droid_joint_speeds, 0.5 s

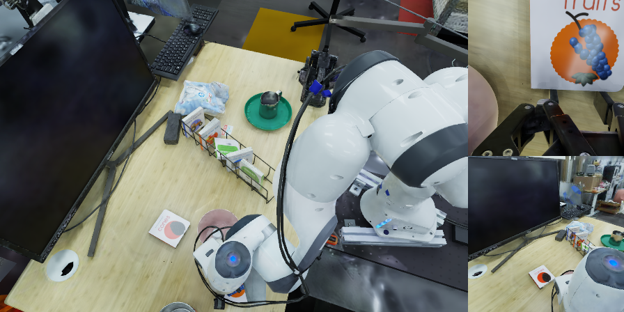R joints 37 30 3 -130 -23 166 46, 408 364 12, 12 2 -99, -25 97 -1, 44. Camera 319 494 972, 17 -49 -85, -95 -32 0

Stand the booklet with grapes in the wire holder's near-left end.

[0.00, 0.00, 0.00, 0.00, 0.00, 0.00, 0.00, 0.50]
